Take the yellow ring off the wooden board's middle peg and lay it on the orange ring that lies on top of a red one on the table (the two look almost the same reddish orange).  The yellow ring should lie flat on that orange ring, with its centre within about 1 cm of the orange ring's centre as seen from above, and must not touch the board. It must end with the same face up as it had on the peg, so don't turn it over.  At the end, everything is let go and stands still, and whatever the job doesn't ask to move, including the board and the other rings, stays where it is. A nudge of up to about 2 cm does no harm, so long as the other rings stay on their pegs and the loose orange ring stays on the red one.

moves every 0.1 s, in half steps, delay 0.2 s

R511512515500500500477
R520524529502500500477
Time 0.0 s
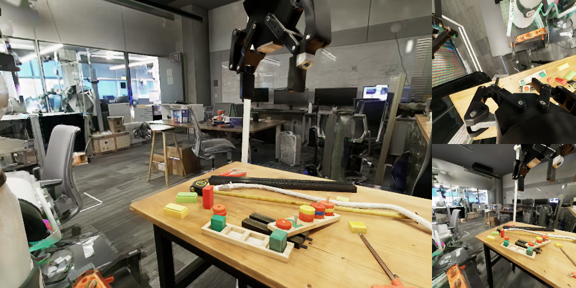C512 R516504326493599484449510586081e414420283

R540546559502500500480
R556564585504500501489
R570580611
R583590626505502503500
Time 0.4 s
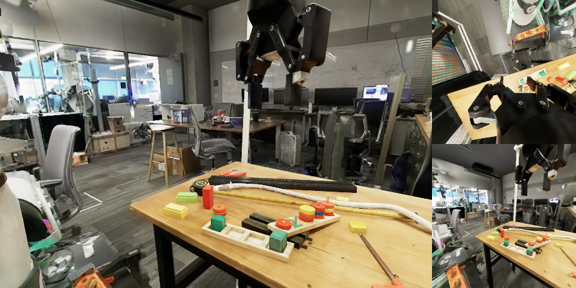C512 R519509331494599485448510585058e420418286

R591596636505502503500
R595598637505502505500
R597600638505504505500
R597600638505504503500
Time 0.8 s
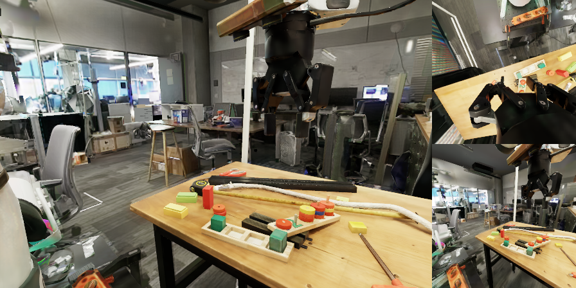C512 R530522348494599488447507585058e436416297

R597602638505504503500
R595604637505502503500
R592610635505502503500
R591614630508504502500
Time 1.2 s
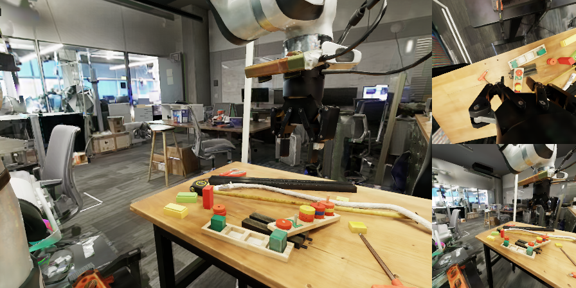C512 R542537366492599490447505585058e456420312

R578610615508504502500
R567602598506504501500
R552580576506504501500
R542560559504504499500
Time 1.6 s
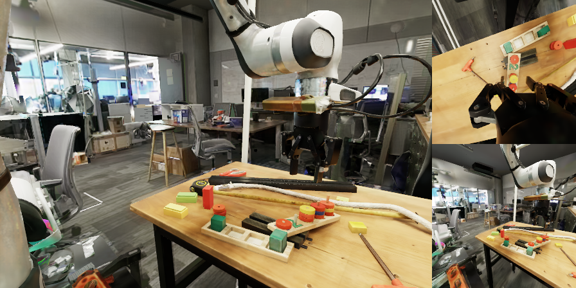C512 R552554382491599492446502584058e472428325

R527532541
R518512529
R511498521
R507492516
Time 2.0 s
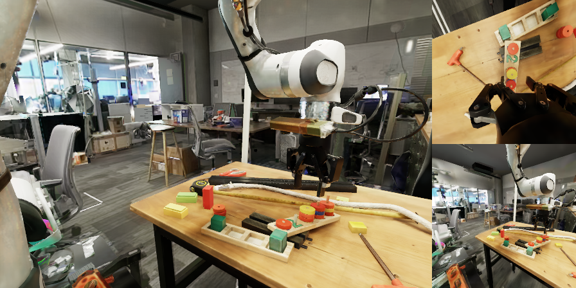C512 R556563387491599492446501584058e479435331

R505492514
R503494513
R502496511
R501498506
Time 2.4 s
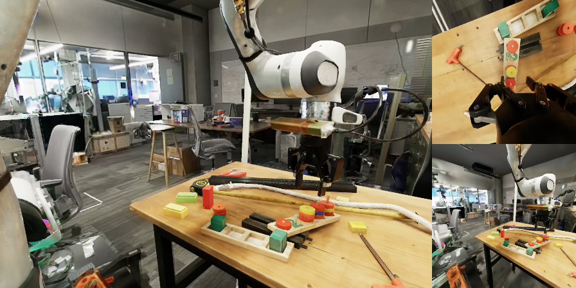C512 R557562389491599493447501585058e479436331

hold
hold
hold
hold
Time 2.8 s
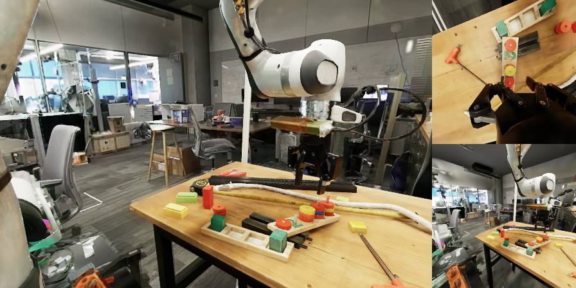C512 R557562390491599494448501585058e480436332

R496518491
R495532485
R492542480
R491542475
R493538478
R494528480
R495524485
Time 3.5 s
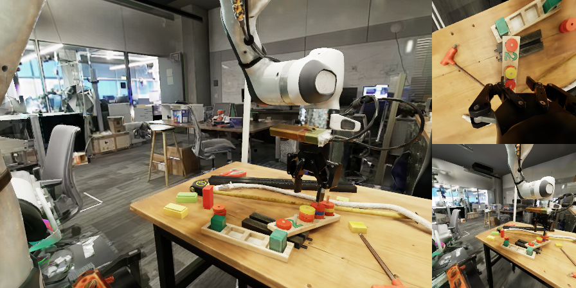C512 R556568388491599494448501585058e481437332

R497520487
R497520487
R497520487
R495518486
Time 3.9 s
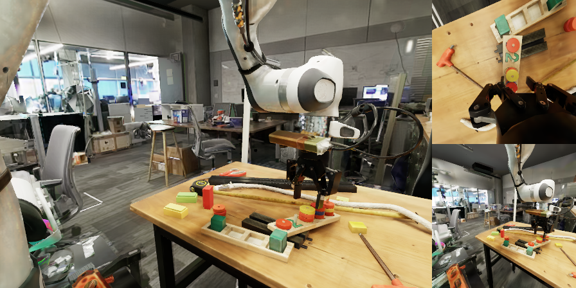C512 R556571388491599494448501586058e482438333

R497512487
R497506487
R497502487
R497500487
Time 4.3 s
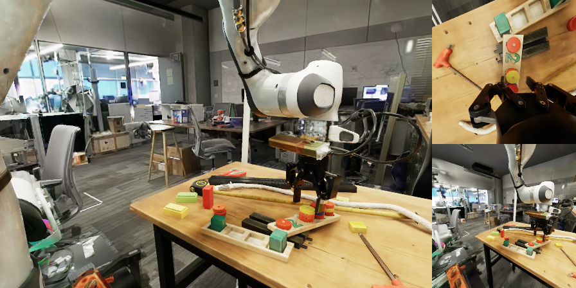C512 R556573388491599494448501586058e482439334

R497500487
R496500489
R498498491
R497496495
R497494497
